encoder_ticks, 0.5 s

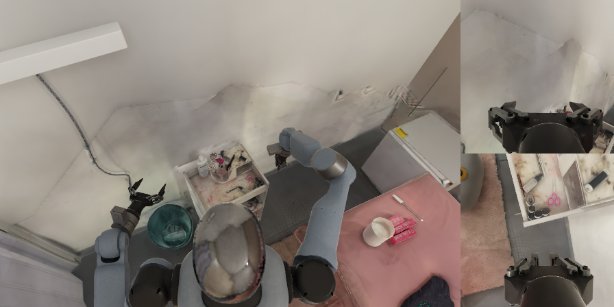R joints -146 -67 70 52 39 0 -49, 628 -255 151, 8 4 -100, 97 24 9, 22. L joints 96 -63 -71 -135 -41 35 24, 418 317 427, 92 -28 -27, -28 -96 3, 103. Camera -101 -11 1398, 55 1 -83, -2 -100 -2
384,1288,2845,2641,2496,2049,1485,22,3144,1332,1241,508,1586,2451,2323,103

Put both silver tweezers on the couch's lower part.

292,1150,2971,2699,2424,2030,1550,22,3144,1332,1241,508,1586,2451,2323,103
